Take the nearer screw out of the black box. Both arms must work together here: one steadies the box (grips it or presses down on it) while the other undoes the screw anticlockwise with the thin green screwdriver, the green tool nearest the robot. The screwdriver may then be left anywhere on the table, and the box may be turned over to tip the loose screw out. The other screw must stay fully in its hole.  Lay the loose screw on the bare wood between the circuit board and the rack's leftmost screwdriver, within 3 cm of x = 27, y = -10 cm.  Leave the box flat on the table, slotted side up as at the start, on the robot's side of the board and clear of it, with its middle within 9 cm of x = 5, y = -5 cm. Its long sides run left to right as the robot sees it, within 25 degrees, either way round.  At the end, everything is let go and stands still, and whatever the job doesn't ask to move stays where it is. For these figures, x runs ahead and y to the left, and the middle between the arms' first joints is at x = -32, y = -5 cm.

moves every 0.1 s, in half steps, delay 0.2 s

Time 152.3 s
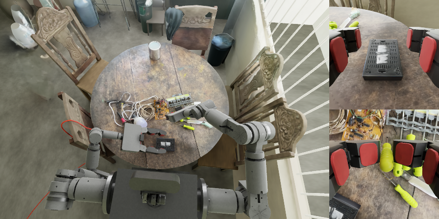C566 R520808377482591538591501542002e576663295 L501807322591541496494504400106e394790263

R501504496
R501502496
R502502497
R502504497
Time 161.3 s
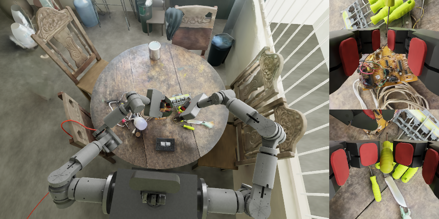C566 R530804377467592522557501582002e606674303 L513809386550584520481533408027e412744320

L500500500500500500507
L500500500500500500519
hold
hold
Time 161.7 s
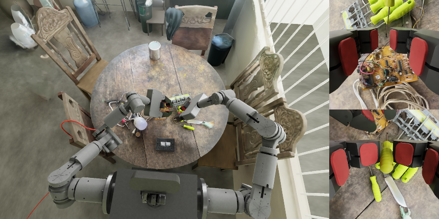C566 R530804377467592522557501582002e606674303 L513809386550584520481533408029e412744320

L500500500500500500513
hold
hold
L500500500500500500507
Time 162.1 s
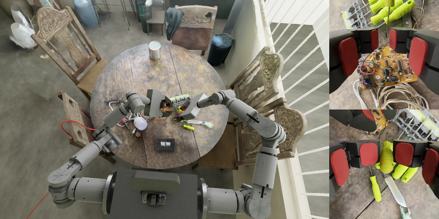C566 R530804377467592522557501582002e606674303 L513809386550584520481533408024e412744320

L500500500500500500513
hold
hold
L500500500500500500516
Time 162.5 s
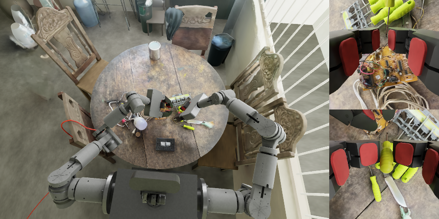C566 R530804377467592522557501582002e606674303 L513809386551584520481533408018e412744320

hold
hold
L500500500500500500511
L500500500500500500512
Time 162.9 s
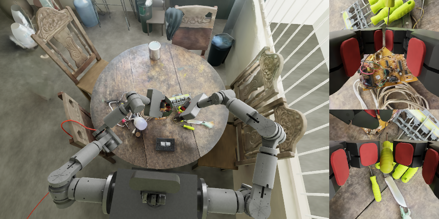C566 R530804377467592522557501582002e606674303 L513809386551584520481533408019e412744320

hold
hold
L500500500500500500522
hold
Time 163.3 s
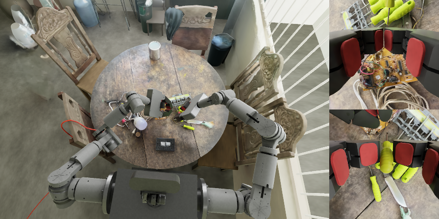C566 R530804377467592522557501582002e606674303 L513809386551584520481533408020e412744320

hold
L500500500500500500513
hold
hold
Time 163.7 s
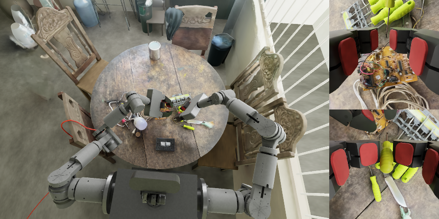C566 R530804377467592522557501582002e606674303 L513809386551584520481533408030e412744320

L500500500500500500511
L500500500500500500513
hold
L500500500500500500506
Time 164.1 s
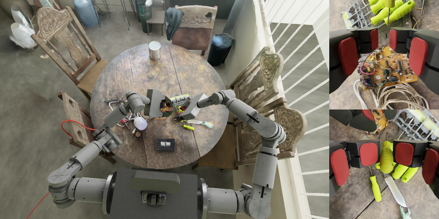C566 R530804377467592522557501582002e606674303 L513809386551584520481533408026e412744320

L500500500500500500515
hold
hold
L500500500500500500514
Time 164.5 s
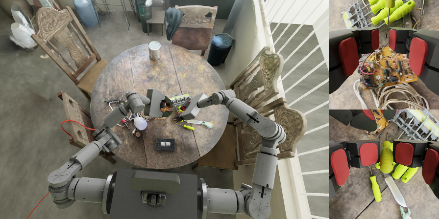C566 R530804377467592522557501582002e606674303 L513809386551584520481533408018e412744320

hold
hold
L500500500500500500507
L500500500500500500513
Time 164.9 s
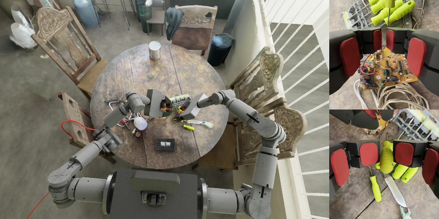C566 R530804377467592522557501582002e606674303 L513809386551584520481533408017e412744320

hold
hold
L500500500500500500514
hold
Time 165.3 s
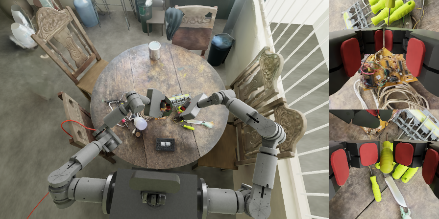C566 R530804377467592522557501582002e606674303 L513808386551584520481533408021e412744320

hold
L500500500500500500508
L500500500500500500514
hold
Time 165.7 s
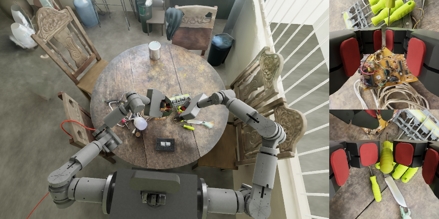C566 R530804377467592522557501582002e606674303 L513808386551584520481533408024e412744320

hold
L500500500500500500513
hold
hold
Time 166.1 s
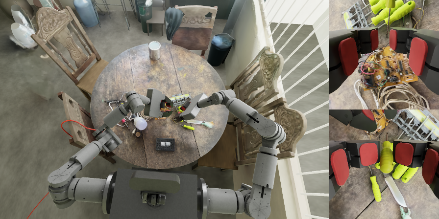C566 R530804377467592522557501582002e606674303 L513808386551584520481534408031e412744320

L501500498500500500507
L500500500500500500515
hold
hold
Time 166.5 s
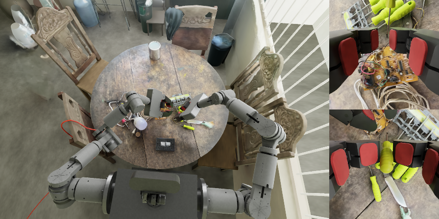C566 R530804377467592522557501582002e606674303 L513808386551584520481534408029e412744320

L501500498500500500516
hold
hold
L500500500500500500511
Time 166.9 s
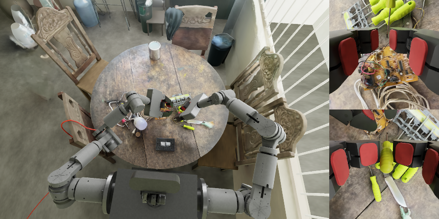C566 R530804377467592522557501582002e606674303 L513808386551584520481534408021e412744320

L500500500500500500509
hold
L500500500500500500507
L500500500500500500514
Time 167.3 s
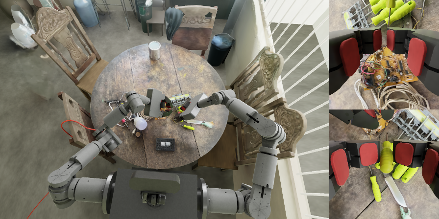C566 R530804377467592522557501582002e606674303 L513808386551584520481534408017e412744320

hold
L500500500500500500505
L500500500500500500521
hold
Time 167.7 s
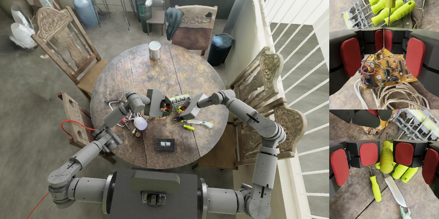C566 R530804377467592522557501582002e606674303 L513808386551584520481534408020e412744320

hold
L500500500500500500513
hold
hold
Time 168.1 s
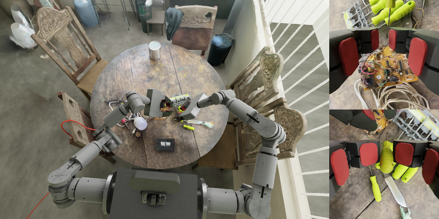C566 R530804377467592522557501582002e606674303 L513808386551584520481534408030e412744320

L502500501500500500507
L500500500500500500516
hold
hold
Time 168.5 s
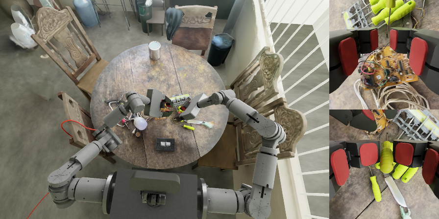C566 R530804377467592522557501582002e606674303 L513809386551584520481533408029e412744320

L502500501500500500515
hold
hold
L500500500500500500511
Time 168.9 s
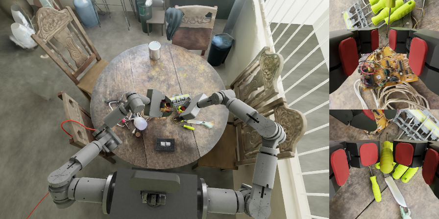C566 R530804377467592522557501582002e606674303 L513808386551584520481533408021e412744320

L500500500500500500513
hold
L500500500500500500505
L500500500500500500522
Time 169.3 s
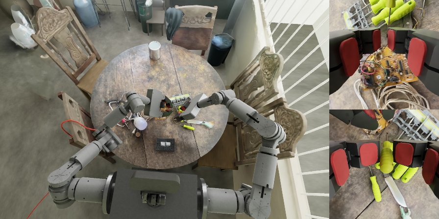C566 R530804377467592522557501582002e606674303 L513808386551584520481533408017e412744320

hold
hold
L500500500500500500510
L500500500500500500512
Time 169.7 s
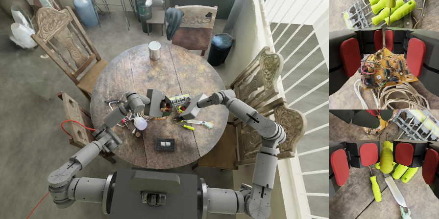C566 R530804377467592522557501582002e606674303 L513808386551584520481534408019e412744320

hold
L500500500500500500505
L500500500500500500522
hold
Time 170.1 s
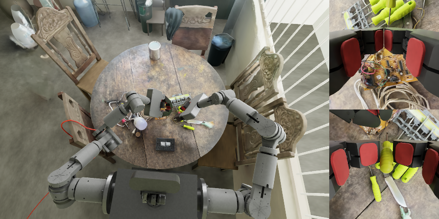C566 R530804377467592522557501582002e606674303 L513808386551584520481534408020e412744320

hold
L500500500500500500511
L499500502500500500511
hold
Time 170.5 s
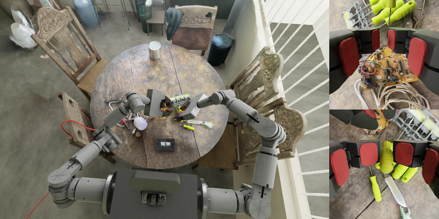C566 R530804377467592522557501582002e606674303 L513808386551584520481534408027e412744320

L500500500500500500506
L500500500500500500516
hold
hold
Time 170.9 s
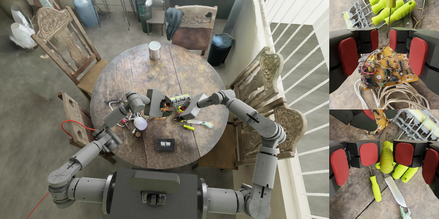C566 R530804377467592522557501582002e606674303 L513808386551584520481534408029e412744320

L500500500500500500517
hold
hold
L500500500500500500510
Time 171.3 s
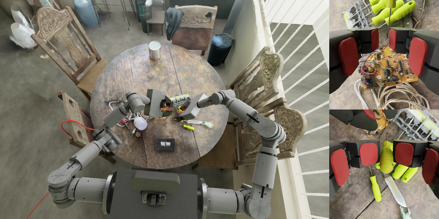C566 R530804377467592522557501582002e606674303 L513808387551584520481534408022e412744320

L500500500500500500513
hold
L500500500500500500505
L498500499500500500522
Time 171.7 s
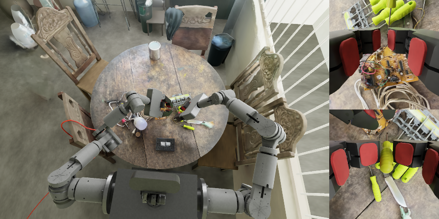C566 R530804377467592522557501582002e606674303 L513808387551584520481534408016e412744320

L500500500500500500492
L500500500500500500492
L500500500500500500495
L500500500500500500496
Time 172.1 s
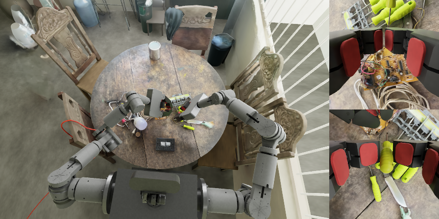C566 R530804377467592522557501582002e606674303 L513808386551584520481533408010e412744320

hold
hold
hold
hold
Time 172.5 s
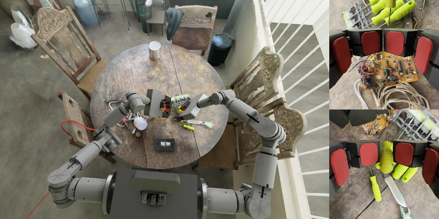C566 R530804377467592522557501582002e606674303 L513808386551584520481533408001e412744320

hold
L501500498500500500506
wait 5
R495508496500506500499 L504510498
R491514493500514500499 L505520497500502503500
R489518491500516500499 L509534492501504506500e494488508
R488516496500516500499 L514540488501506506500e493482512
R488516496500516500499 L516542490499506504500
R487516495500514500499 L518538494
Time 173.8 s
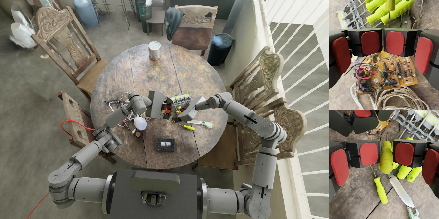C566 R528807376469592525564501576002e604673303 L515814384549585519478533408001e413744321

R492512497501508498499 L518534494499504502500
R497508500 L519532492500504503500e509484505
L516522495e504482508
L512516497
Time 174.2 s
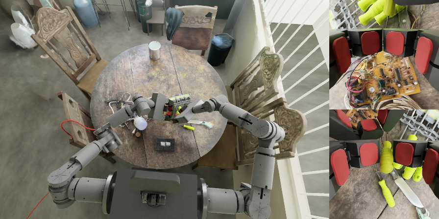C566 R526810375471592527570501571002e599671303 L518822384547586518475533409001e414742321

L506506499
hold
hold
hold
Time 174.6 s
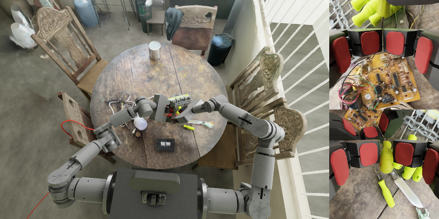C566 R526810375472592528570500571002e599671303 L520825383547587517474532409001e415741321

L503500500
L506502499
L507504501
L507504501
L506502499
L506502499
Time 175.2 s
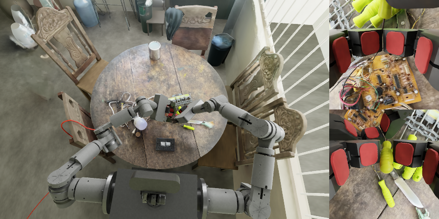C566 R526810375472592528570500571002e599671303 L521825384547587518474533409001e416740321

L506504499e502490504
L506504499e500490503
L504502498
L502502497
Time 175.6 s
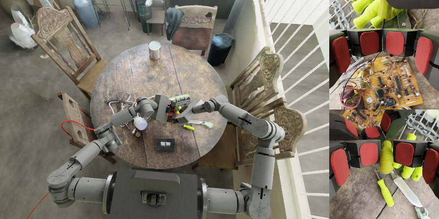C566 R527810375472592528570500571002e599671303 L522825384547587518474533409001e416739321

L505504497
L505504497
L505502497
L504504495
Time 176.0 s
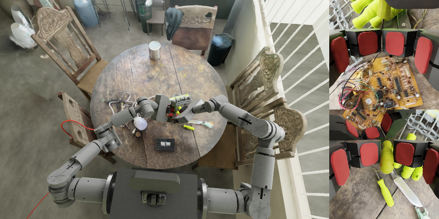C566 R527810375472592528570500571002e599671303 L522826384547587518474533409000e416739321

L502502497
L504502498
L502504497
L505504494
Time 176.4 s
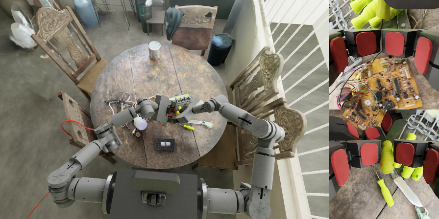C566 R527810375472592527571500571002e599671303 L522826384547587518475533409000e416740321

L505504494
L502502497
L505502497
L507504495
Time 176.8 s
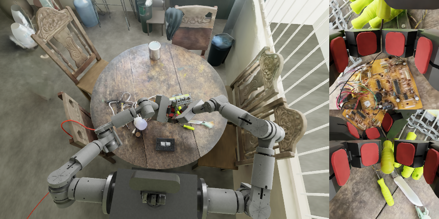C566 R527811375473592527571500571002e599671303 L523827383547586519475533409000e417740321

L504502495
L502500497
L501502496
L502502497
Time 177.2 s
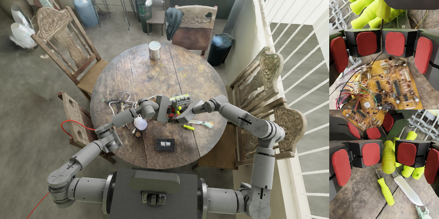C566 R528811374473592527571500571002e599671303 L523827383547586519475533409000e417740321

L502502497
L501502496
L501500496
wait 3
L502504497
L504504495
L504504495
L504506495
L505506494
L505504494
R496498502 L502504494
R496498502 L502504494
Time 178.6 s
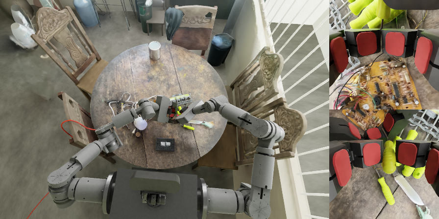C566 R528812374473593527571500571002e599671303 L524828383547586519475533409000e417740321

R496496502 L502506494
R496496502 L504504495
R496498502 L500500500
R498498503 L500500500
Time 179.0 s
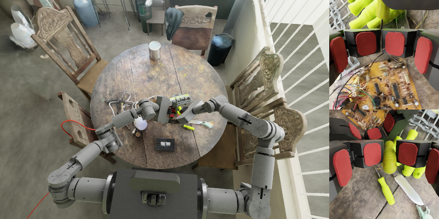C566 R528812374473593526571500571002e599671303 L524828383547586519475534409000e417741321

R498496503
R496496502 L502502497
R496498502
R496498502 L498498499
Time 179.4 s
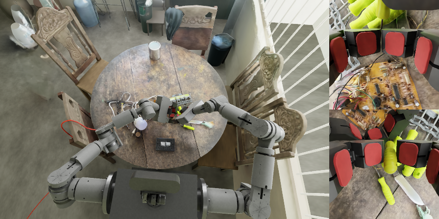C566 R528812374473593527571500571002e599671303 L524828383547586519475534409000e417740321

R498496503 L494494501
R498496503 L489490501
R498498503 L488486503
L484480508
L480476510
R500492500 L483476509
